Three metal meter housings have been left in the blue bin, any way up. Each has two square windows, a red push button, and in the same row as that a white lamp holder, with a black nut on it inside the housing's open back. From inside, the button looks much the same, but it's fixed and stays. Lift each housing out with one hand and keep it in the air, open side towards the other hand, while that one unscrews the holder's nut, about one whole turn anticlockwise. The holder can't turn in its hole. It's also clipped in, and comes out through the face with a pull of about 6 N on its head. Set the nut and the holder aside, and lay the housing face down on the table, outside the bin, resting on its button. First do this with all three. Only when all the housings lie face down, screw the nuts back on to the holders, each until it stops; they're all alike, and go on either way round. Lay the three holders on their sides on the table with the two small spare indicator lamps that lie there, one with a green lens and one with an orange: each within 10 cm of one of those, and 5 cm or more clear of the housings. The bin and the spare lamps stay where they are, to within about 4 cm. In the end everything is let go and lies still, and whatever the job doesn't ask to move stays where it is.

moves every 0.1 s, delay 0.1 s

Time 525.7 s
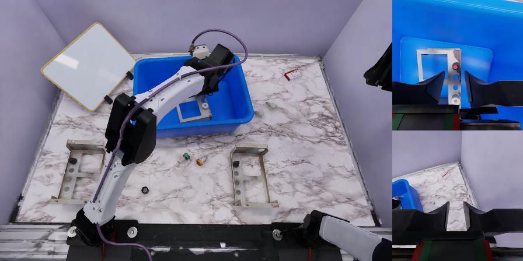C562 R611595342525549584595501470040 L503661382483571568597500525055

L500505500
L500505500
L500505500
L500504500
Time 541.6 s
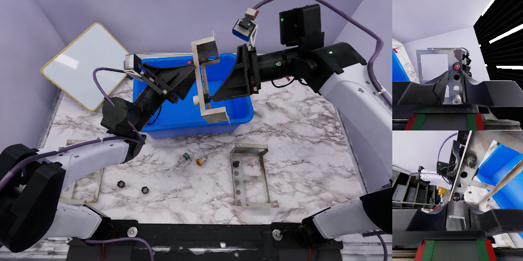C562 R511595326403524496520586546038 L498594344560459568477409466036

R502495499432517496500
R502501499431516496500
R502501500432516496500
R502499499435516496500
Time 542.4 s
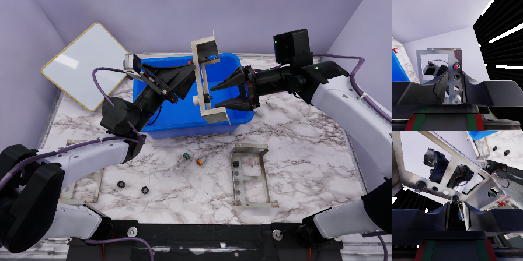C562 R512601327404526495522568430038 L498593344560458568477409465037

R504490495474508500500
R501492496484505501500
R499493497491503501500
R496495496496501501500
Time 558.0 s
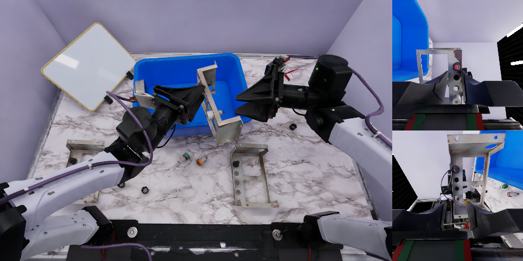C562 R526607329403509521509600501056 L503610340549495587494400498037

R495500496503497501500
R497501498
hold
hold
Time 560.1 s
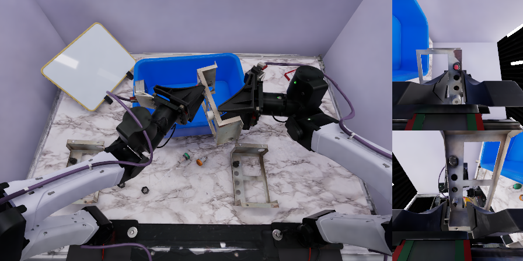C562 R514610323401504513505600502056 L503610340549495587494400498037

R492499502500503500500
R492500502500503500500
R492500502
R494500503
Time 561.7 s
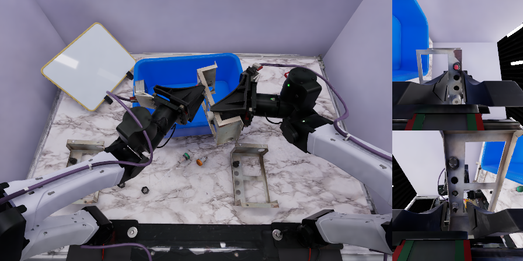C562 R511610323401505515505600502046 L503610340549495587494400498037

R500500500500500500460
R500500500500500500465
R500500500500500500465
R500500500500500500465
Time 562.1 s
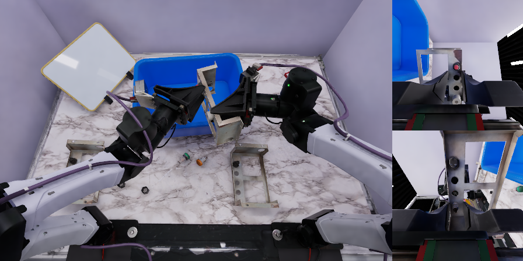C562 R511610323401505515505600502037 L503610340549495587494400498037

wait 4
L500500500500500500520
L500500500500500500520
L500500500500500500519
L501505501
R500498499 L501507501
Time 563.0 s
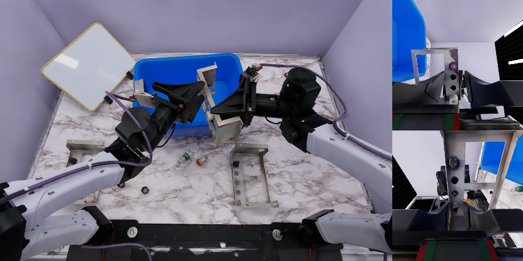C562 R511610324401505515505600501037 L503608340549493587492400496056

R501498499 L501507501
R500498499 L501507501
R500498499 L501506501
R501498499 L501506501
R500498499 L497507499
R500498499 L494507498
R500498499 L483507493
R500498499 L474508487
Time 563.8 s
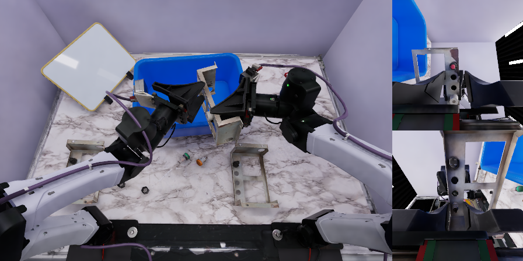C562 R511610323401505515505600501037 L503609340550494586493400497056

R500498499 L474513477503509514500
R500498499 L481519469507518527500
R500498499 L494522467512525538500
L503526466515529544500
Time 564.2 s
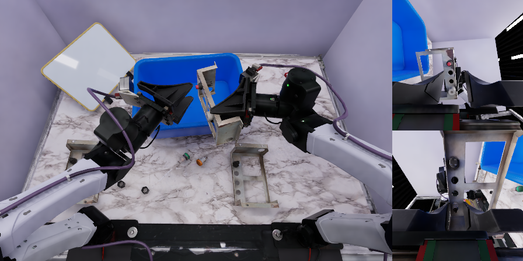C562 R511610323401505515505600501037 L494606335557493582505401488056

R500498499 L508523467519532544500
L508514468523533541500
L506508467527535536500
L505507466529536533500
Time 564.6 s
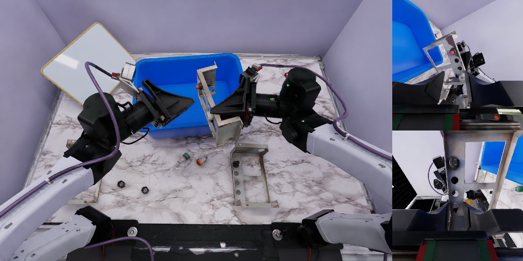C562 R511610323401505515505600501037 L495608328578504562533413464056

L504507468530536528500
L503507470530535524500
L502510474525531518500
L501511477521527514500
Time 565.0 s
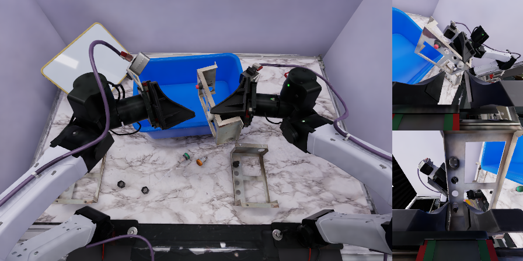C562 R511610323401505515505600502037 L497606321593508537533436430056

L500510480517522510500
L500509484513518507500
L499508488508512505500
L498507492504508503500
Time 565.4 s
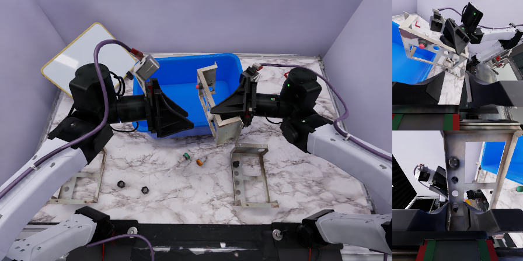C562 R511610323401505515505600502037 L497607317597510521523450417056

L498506495502504502500
L498505497501502502500
L498505498
L498505498
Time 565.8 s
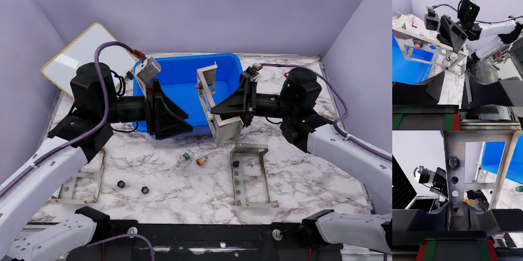C562 R511610323401505515505600502037 L497608316598510518521452415056

L498503499
L499502499
hold
hold
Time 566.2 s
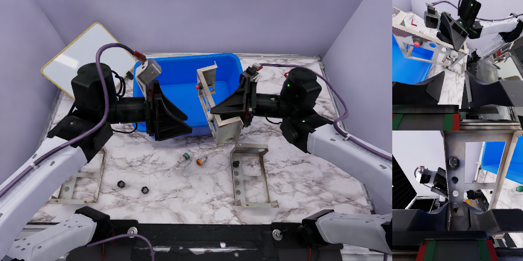C562 R511610323401505515505600502037 L497609316598512518521452415056

hold
hold
L510498505499500500490
L519497508499500501490
L525497511498499502493
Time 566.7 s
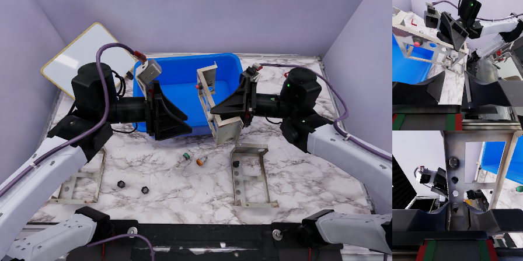C562 R511610323401505515505600502037 L498608317598512517521452415047

L525499510497498502500
L518501509497497501500
L513501508498497501500
L508502506498497500500
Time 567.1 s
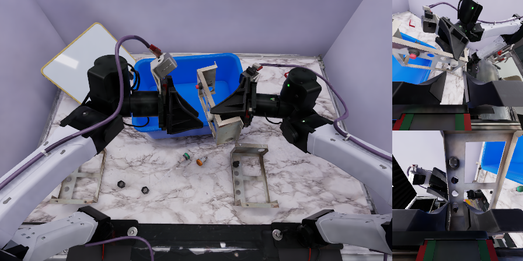C562 R511610323401505515505600502037 L504608318598514516521452415046

L506500504
L504500502
L504499502
L508499503
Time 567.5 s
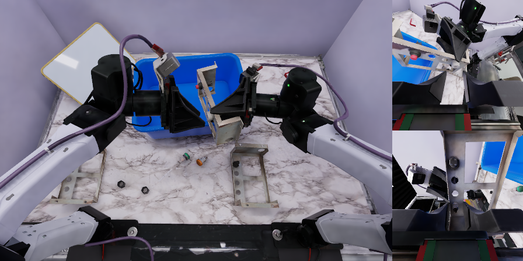C562 R511610323401505515505600502037 L505608319597514517522451415046

L510499503
L510498504
L510497505
L510495506
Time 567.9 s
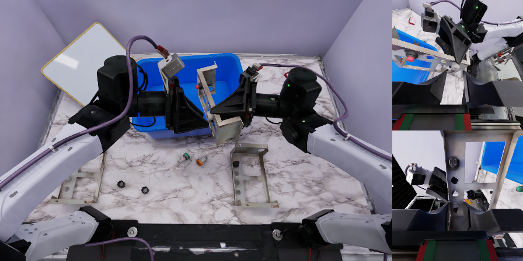C562 R511610323401505515505600502037 L507609319597515517522450416046

L510495506
L507496505
L504496504
L503496503
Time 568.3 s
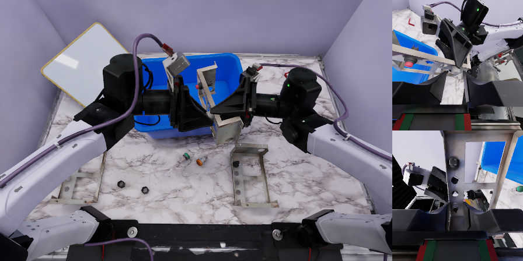C562 R511610323401505515505600502037 L509609320597515517523450416046

L502496502
L502496502
L502496502
L502497501
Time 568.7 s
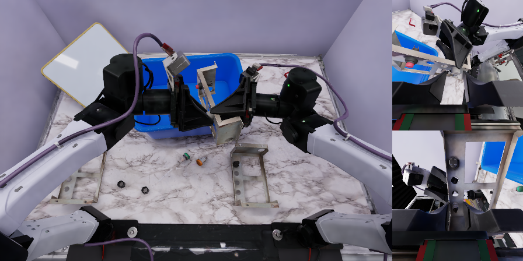C562 R511610323401505515505600502037 L509608320597515518523450416046

L502498501
hold
hold
hold
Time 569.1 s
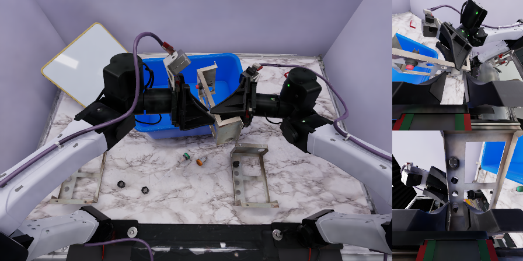C562 R511610323401505515505600502037 L510608321597514518523451416046

L499500500500500501460
L499500500500500501460
L499500499500500501465
L499501499500500500478
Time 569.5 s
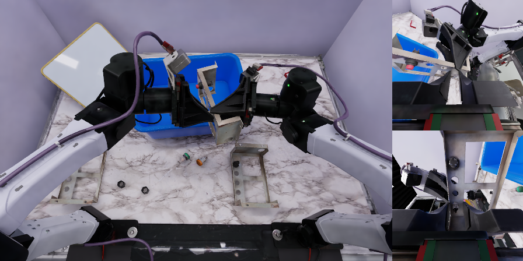C562 R511610323401505516505600502037 L510607321597514518523451416022

L499501499500500500478
L499501499500500500478
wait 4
L497502497
L495503494499499501490
L493504492498498501490
L490505490498497501490
L489506489495494501490
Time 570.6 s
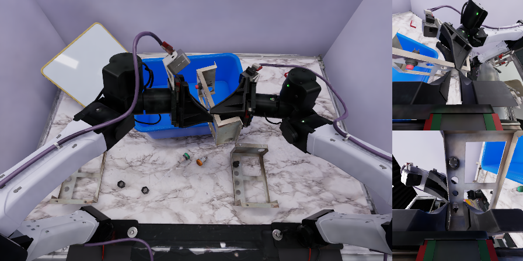C562 R510610323401505515505600502037 L509607320597514519524451416022

R503500503 L488507489491492502490
R504500504 L489508489496497501490
R504501506 L488509488500502500490
R504501507500503500490 L486511488496499501490
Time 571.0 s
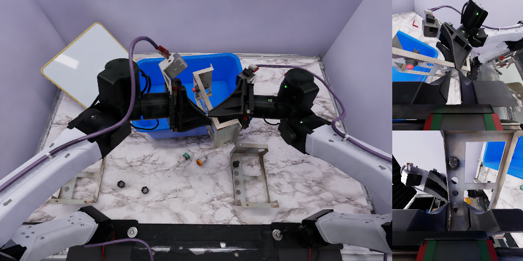C562 R509610321401504512505600501037 L508607318596514523527451417022

R505501508500503500490 L484511486490495502490
R505501509500504500490 L483512485493497502490
R507501511500505500490 L482514485497501501490
R507502511500505500490 L483515486496500501490
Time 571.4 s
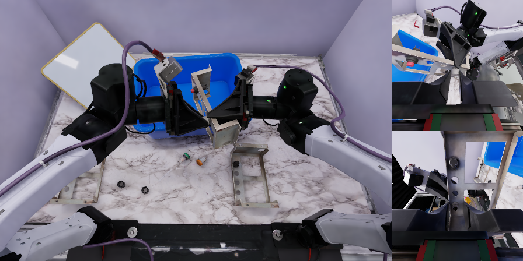C562 R510609321401504512504600501037 L504607316595514527530451418022

R502502506 L489514486494501502490
R497501499 L492513488493500502490
R497501497 L491511490493500502490
R497501496 L489512492494500501490
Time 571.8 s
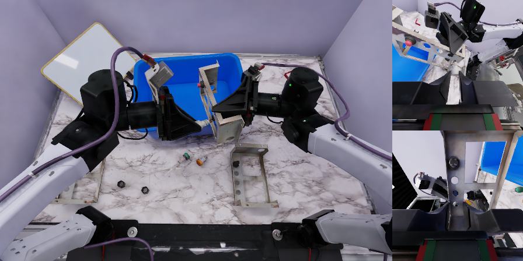C562 R512610324402504517505600501037 L502607313596514526529450418022

R497501496 L488513494494500501490
R497500496 L489514494494500501490
R497500496 L493512494495501501490
R498500497 L496511494495501501490
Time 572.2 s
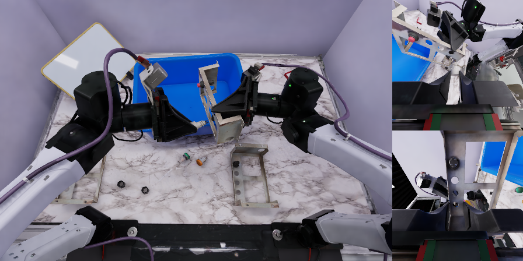C562 R512610324401504517504600502037 L500608313595514527530449419022

R499501498 L497511495495501501490
L497511496496501501490
L497511496496501501490
L498510497496500501490
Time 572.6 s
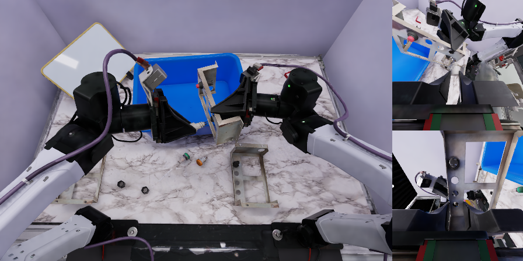C562 R511610324401504516504600502037 L499609312595515526530448420022

L498506498
L499502499
hold
hold
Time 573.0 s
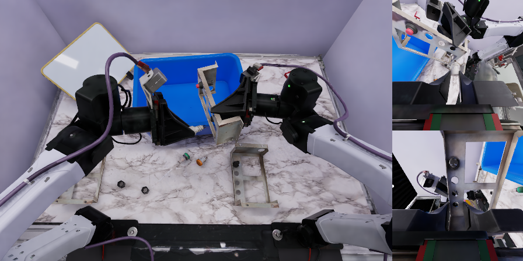C562 R511610324401504516504600502037 L499611312595517526531447421022

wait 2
R512507496502505494490 L493508502495493503490
R525514492505510488490 L486517505489485507490
R544519487509518480490 L475529508482474512490
R558518485514525475490 L467537511477466515490
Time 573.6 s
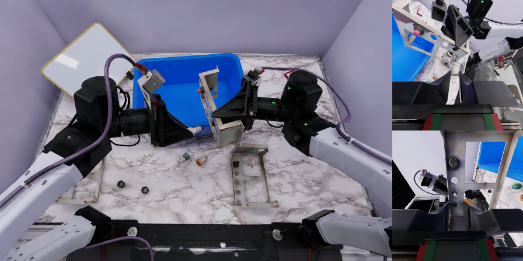C562 R515613320403511520511599502037 L496613312592522532539443427022

R567522486517527471490 L461539512475461518490
R569531484516526468490 L458538512474459519490
R568544484511522465490 L456527511476459521490
R568553482507520463490 L455513511480459521490
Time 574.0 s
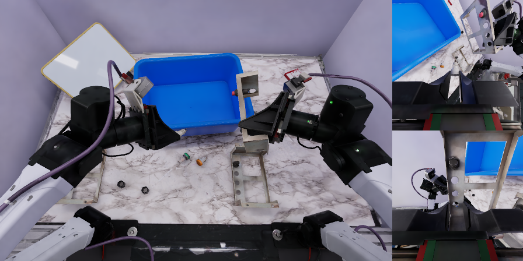C562 R534613315416524549536592516037 L485625314570547553570439462022

R568556480503516461490 L457492511486460522490
R568556478501514461490 L457483511490460522490
R568553477499510460490 L455482511492459524490
R567549477498506460490 L452483510494459525490
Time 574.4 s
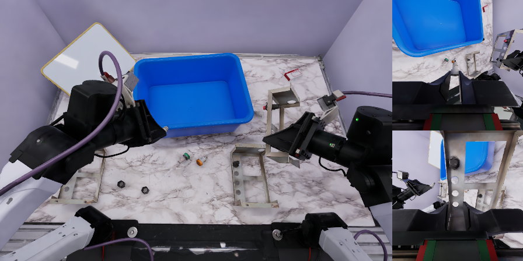C562 R554625310439546565566574509037 L475620317540565565587451495022

R566547476496502461490 L451481512499459526490
R566542477495499463490 L451479513503460526490
R563542475492495466490 L451493511507463528490
R559544474489493469490 L451506509508466529490
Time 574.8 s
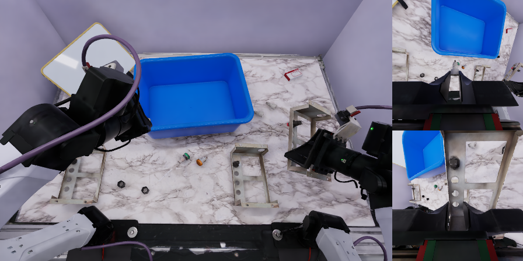C562 R573638305464566566588548500037 L465616320503570571592471525022

R554548473486490474490 L455531508511470527490
R551552472483490477490 L461549510513474525490
R546554472483490481490 L467563511514478523490
R541552474484491483490 L474557515518482518490
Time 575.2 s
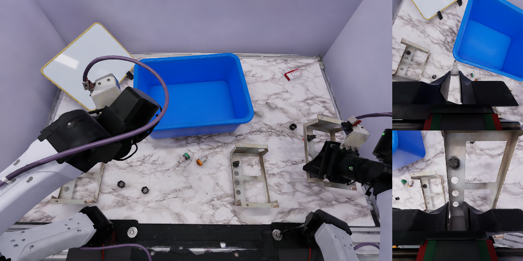C562 R589653300479581554596528496037 L454633319469565570589494545022

R529545481489492487490 L480551519522484515490
R520539488494493490490 L483551520523486514490
R512529494498494493490 L485552517520488514490
R508524497499496495490 L485551515519489514490
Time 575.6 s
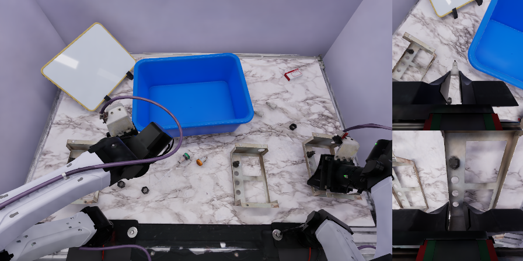C562 R595667295483588544598520499037 L447655320452552571584502555022

R505517498499497497490 L490539513517491511490
R504513498 L494530512515494508490
R503508497 L498517512514496505490
R502504496 L499511510512498504490
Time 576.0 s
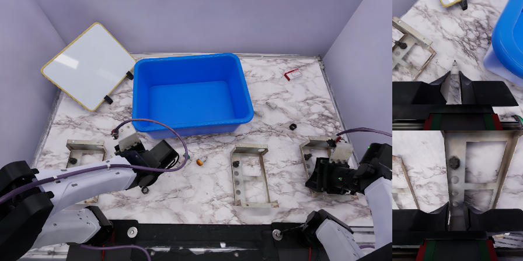C562 R597672296484588544599517500037 L444671321444544570580506560022

R500502494 L499505509510499505490
R499502493 L498503507508499505490
R499502492 L498502504506499505490
R498502492 L498502501503500505490
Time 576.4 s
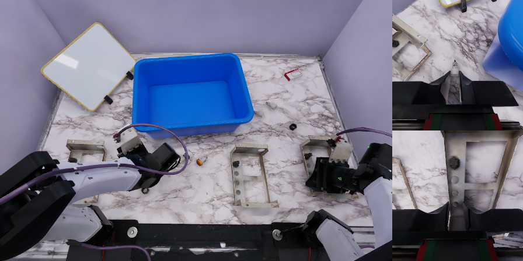C562 R597672297485588545599516501037 L444673323443539573579501561022

R498502492 L498502499501500504490
R497501493 L498502498500501504490
R497501494 L498502497500501504490
R497501496 L498502497500501504490
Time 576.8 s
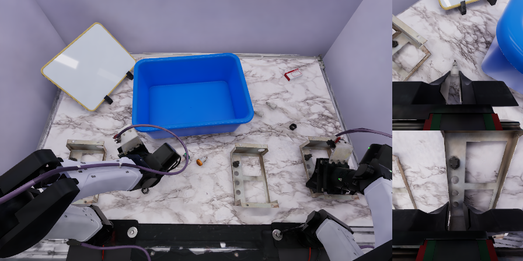C562 R597672295485589543599516501037 L444673324443537573579500562022

R498500498 L498502497499501504490
L497502497499500504490
L497501497498500503490
L497501498
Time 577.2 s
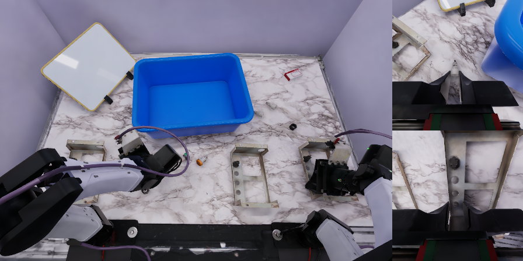C562 R596672295484589542599517501037 L444673324443535574579501561022

L497501498
L498501498
L498501498
L499501498
L498501499
L499501499
hold
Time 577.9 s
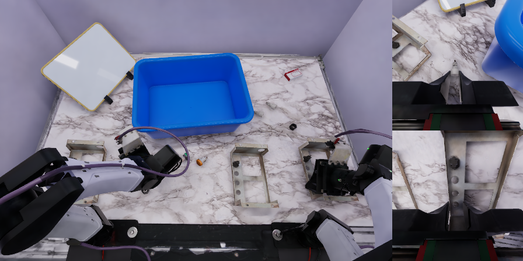C562 R596672295484589542599517501037 L444673324442535574579501561022

hold
hold
hold
hold
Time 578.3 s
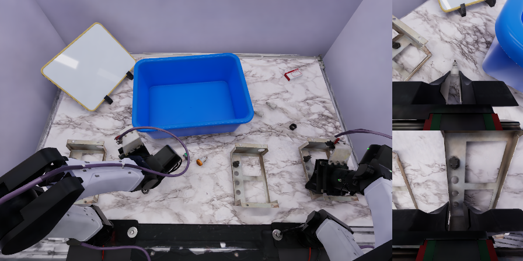C562 R596672295484589542599517501037 L444673323442535574579502561022

R501500500501500500521 L501501500500500499518
R501500500501500500521 L501501500500500499518
R500500500501500500520 L501501500500500499517
L502496503503500498500
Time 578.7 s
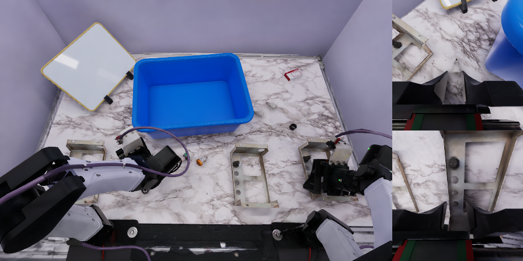C562 R597672295485589543599517501056 L443674322442536573579506561039

L502497503503500498500
L502497503503500498500
L503497503503500498500
L503497503503500498500
L502497503503500498500
R499498500 L501484497502499500500
